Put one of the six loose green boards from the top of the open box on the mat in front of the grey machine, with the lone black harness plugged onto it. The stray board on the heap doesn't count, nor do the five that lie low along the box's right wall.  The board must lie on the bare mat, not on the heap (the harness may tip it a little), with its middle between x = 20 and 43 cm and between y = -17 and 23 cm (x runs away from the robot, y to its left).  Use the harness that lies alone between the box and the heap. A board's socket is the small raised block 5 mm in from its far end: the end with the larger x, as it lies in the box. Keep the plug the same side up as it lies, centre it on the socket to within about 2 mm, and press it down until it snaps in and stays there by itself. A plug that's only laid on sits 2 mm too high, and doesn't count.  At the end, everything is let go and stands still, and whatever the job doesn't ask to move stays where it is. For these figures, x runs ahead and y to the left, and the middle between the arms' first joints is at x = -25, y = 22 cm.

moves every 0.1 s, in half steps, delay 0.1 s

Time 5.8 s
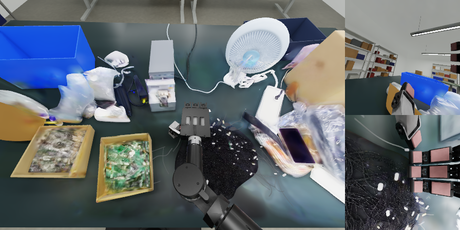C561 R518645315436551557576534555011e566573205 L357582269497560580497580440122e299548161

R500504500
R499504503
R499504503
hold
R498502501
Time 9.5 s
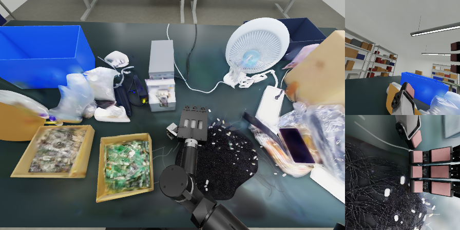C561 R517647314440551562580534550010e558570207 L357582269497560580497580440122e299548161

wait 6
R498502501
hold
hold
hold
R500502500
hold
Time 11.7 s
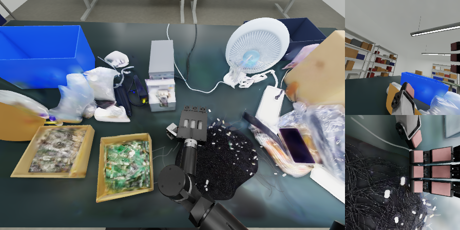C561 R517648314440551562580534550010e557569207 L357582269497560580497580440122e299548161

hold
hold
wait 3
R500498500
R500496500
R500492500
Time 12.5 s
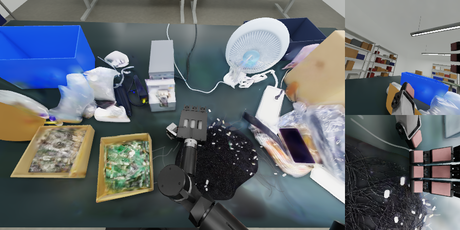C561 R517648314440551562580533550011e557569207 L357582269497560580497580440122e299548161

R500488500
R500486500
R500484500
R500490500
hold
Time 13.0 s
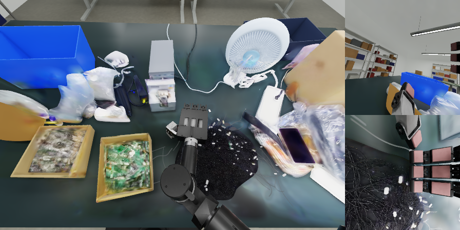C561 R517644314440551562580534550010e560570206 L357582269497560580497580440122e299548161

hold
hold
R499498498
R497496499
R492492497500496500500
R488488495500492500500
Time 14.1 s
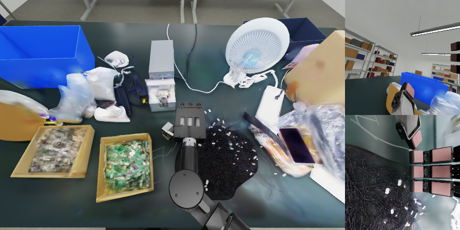C561 R511638311433551555574534559010e566574201 L357582269497560580497580440122e299548161

R470466484500484500500
R469468482500484500500
R467472483500484500500
R463474480501484502500
R465478480501486502500
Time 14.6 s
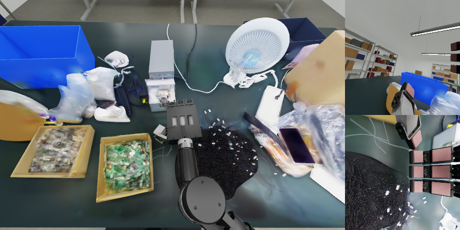C561 R502631307426551545565533569010e571576198 L357582269497560580497580440122e299548161

R462482479500486500500
R460484478500484500500
R459488476500484500500e512502505
R459494476500484500500e509500509
R457494477500484500500
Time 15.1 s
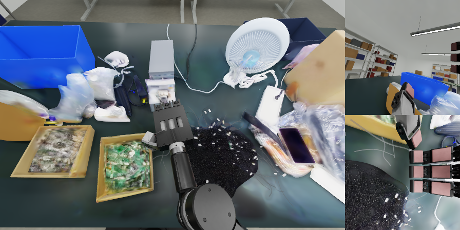C561 R491627300420551533554534577010e573576197 L357582269497560580497580440122e299548161

R457498477500484500500
R456498475500484500500
R457498477500484500500
R457498477500484500500
R459500476500484500500
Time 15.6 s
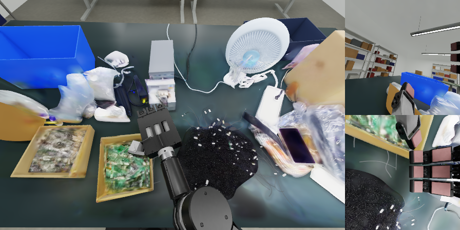C561 R479626294416551520541534585010e573576198 L357582269497560580497580440122e299548161

R458500474500484500500
R458498474500484500500
R460498478500484500500
R462498479500486500500
R466498481500488500500e487498491
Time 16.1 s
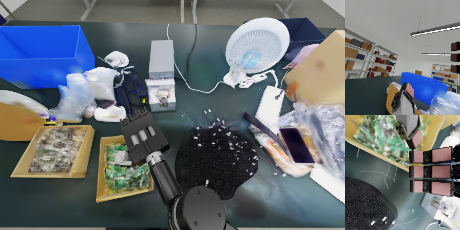C561 R468626287414551507528534590010e572576200 L357582269497560580497580440122e299548161

R471498483500488500500e485498488
R479500486501492502500
R484500490501494502500
R488500495
R492498497
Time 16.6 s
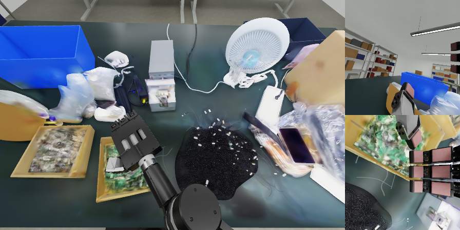C561 R462626283414550500520534592010e569575199 L357582269497560580497580440122e299548161

R496498497
hold
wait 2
R501500497
R501502497
R501506493
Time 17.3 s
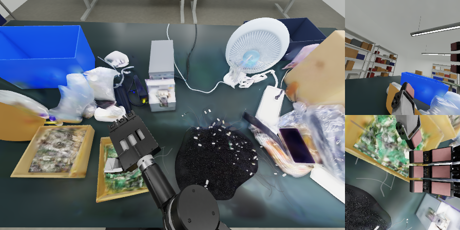C561 R461626283414550500520534592010e569575198 L357582269497560580497580440122e299548161

R501508488
R501510484
R502512481
R504512482
R503512483
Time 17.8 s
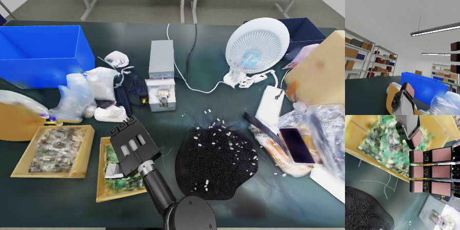C561 R462629279414550500520534592010e569576195 L357582269497560580497580440122e299548161

R502512490e493500481
R500512496e490500485
R501510497
R500506500
hold
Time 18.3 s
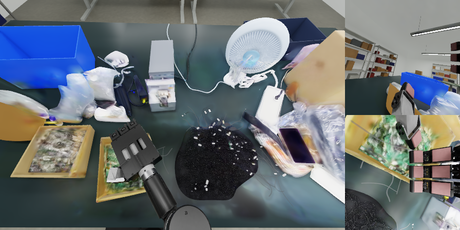C561 R462632278414550500520534592010e568576193 L357582269497560580497580440122e299548161

hold
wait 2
R500502500
hold
R500504500
R500504500
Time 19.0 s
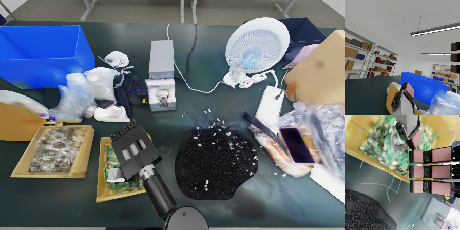C561 R462632278414550500520534592011e568576193 L357582269497560580497580440122e299548161

R500504500
hold
R500502500
R500504500
Re493500490
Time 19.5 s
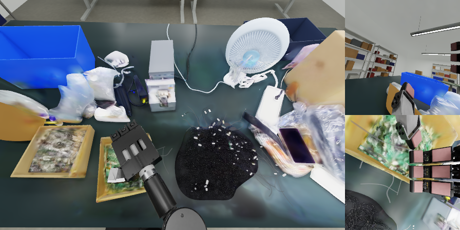C561 R462633278414550500520534592011e568576193 L357582269497560580497580440122e299548161

R500502500e495500489
R501504497
hold
R500504500
hold
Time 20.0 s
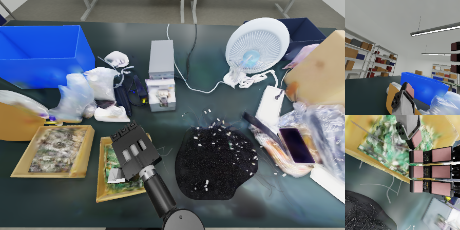C561 R462633277414550500520534592010e567576192 L357582269497560580497580440122e299548161

R500500500
hold
hold
hold
R500498500
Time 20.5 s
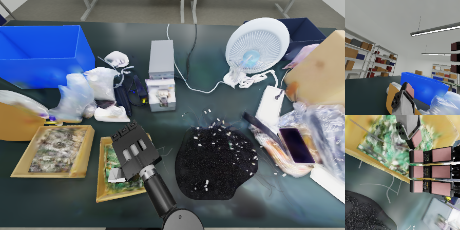C561 R462633278414550500520534592010e567576192 L357582269497560580497580440122e299548161

R500496500
R500492500
R500490500
R500488500
R500486500
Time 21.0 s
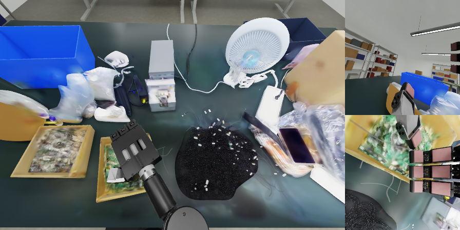C561 R462632278414551500520533592010e567576191 L357582269497560580497580440122e299548161

R500488500
R500490500
R500496500
hold
hold
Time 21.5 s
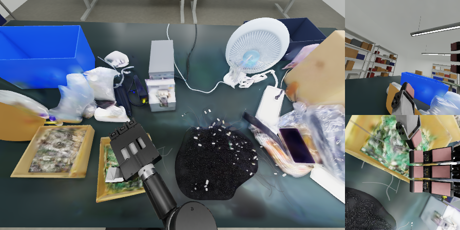C561 R462630278414550500520534592010e567576191 L357582269497560580497580440122e299548161

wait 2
R501496502
R502494504
R505490506
R511486508500502500500
R516486514500504500500
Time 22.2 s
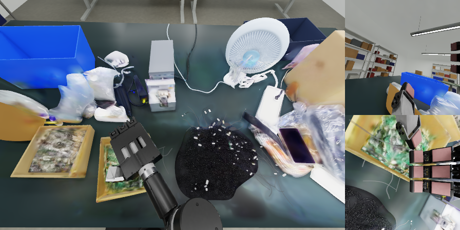C561 R463628278414551500520534592010e568576191 L357582269497560580497580440122e299548161

R519490520500504500500
R527494527500506500500
R533496530
R539498536500506500500e528502524
R543498541501508502500
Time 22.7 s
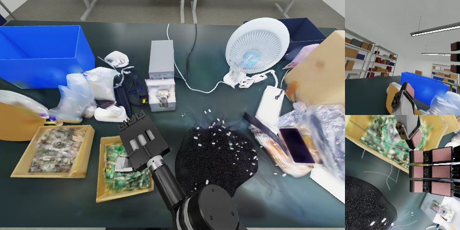C561 R471626286414551505525534591010e573577195 L357582269497560580497580440122e299548161

R547500544500506500500
R551502548500508500500
R550500551500508500500
R552502550500508500500
R550506546500508500500
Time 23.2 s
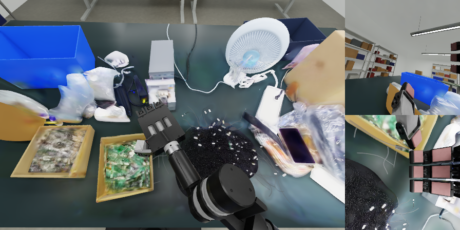C561 R483626297414550510530534589010e579577199 L357582269497560580497580440122e299548161

R546512542502508499500
R540518538502506499500
R537526533499506498500
R533532530500506500500
R530538528500506500500
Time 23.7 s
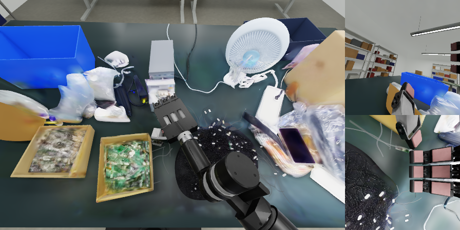C561 R494631307415550516536534587011e580576202 L357582269497560580497580440122e299548161

R524540521499506498500
R521540519501506497500
R515536512
R508532507501502497500
R504526504502504499500
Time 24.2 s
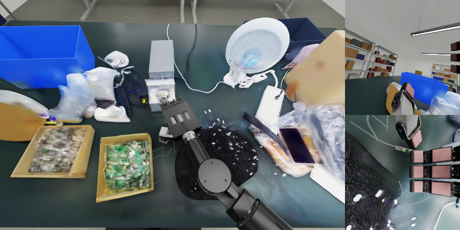C561 R499643312416550520541534585011e578575206 L357582269497560580497580440122e299548161

R501522502
R498516501
R498508501
Re487500493
Re488500490
